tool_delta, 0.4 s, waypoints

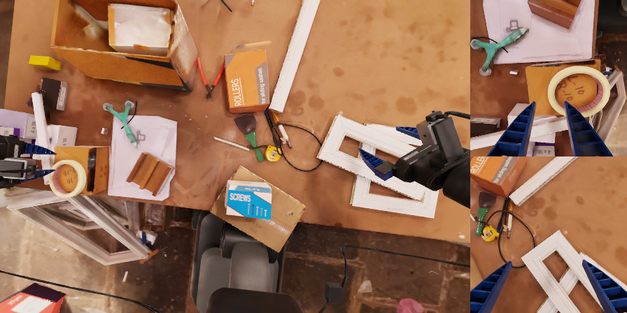R 359 501 22, -25 87 43, 87 0 50, 102. L -509 554 -29, 24 97 -5, -9 -3 -100, 40. Camera 728, 0 100 -3, 100 0 0

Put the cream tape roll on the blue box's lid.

R500500500500500500501 L496501552504502501499
